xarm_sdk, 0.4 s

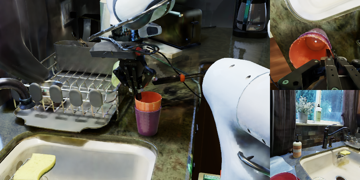R 341 300 108, 0 -15 -99, 30 94 -14, 4. Camera -595 68 545, 89 23 -40, 25 -97 0
arm.set_servo_cartesian([341.4, 300.4, 107.7, -171.9, 2.4, 162.5])
arm.set_gripper_position(41)

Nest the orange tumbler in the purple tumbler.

arm.set_servo_cartesian([342.6, 300.8, 101.9, -171.5, 3.3, 161.3])
arm.set_gripper_position(0)
